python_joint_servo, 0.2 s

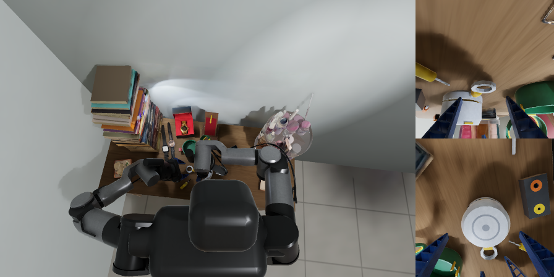R joints -72 -24 77 -94 -66 87 105, 284 15 88, -2 -5 -100, -95 32 1, 100. L joints -20 60 -50 -111 65 39 -59, 297 118 43, 18 -53 -83, 94 33 0, 59. Camera 70 10 1239, 32 -1 -95, 1 -100 1
right.servo_j([-1.258, -0.420, 1.339, -1.634, -1.153, 1.513, 1.839])
right.gripper.move(0.100)
left.servo_j([-0.352, 1.040, -0.864, -1.932, 1.137, 0.677, -1.023])
left.gripper.move(0.059)

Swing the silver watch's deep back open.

right.servo_j([-1.223, -0.468, 1.354, -1.713, -1.102, 1.462, 1.842])
right.gripper.move(0.101)
left.servo_j([-0.353, 1.040, -0.865, -1.931, 1.138, 0.677, -1.021])
left.gripper.move(0.058)
